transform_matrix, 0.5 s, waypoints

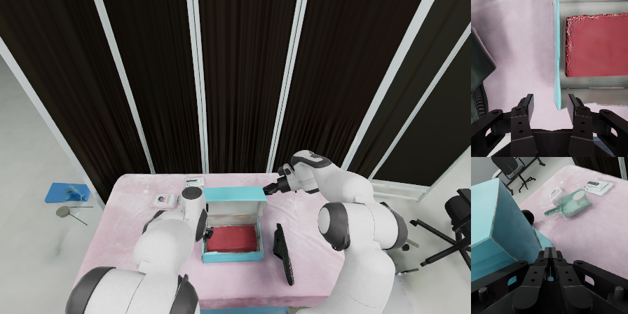R 597 -87 211, -5 88 -47, 79 -25 -56, 2. L 379 185 163, -3 1 -100, 3 -100 -2, 42. Camera -106 48 1165, 70 -2 -71, 0 -100 2
right matrix: 0.613 0.789 -0.049 0.597 0.395 -0.251 0.884 -0.087 0.685 -0.561 -0.465 0.211; gripper: 0.002
left matrix: 0.999 0.026 -0.031 0.379 0.026 -1.000 0.015 0.185 -0.031 -0.015 -0.999 0.163; gripper: 0.042

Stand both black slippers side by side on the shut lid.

right matrix: 0.615 0.786 -0.064 0.562 0.391 -0.233 0.890 -0.089 0.685 -0.573 -0.451 0.224; gripper: 0.000
left matrix: 0.998 0.057 0.000 0.357 0.057 -0.998 0.012 0.252 0.000 -0.012 -1.000 0.182; gripper: 0.054
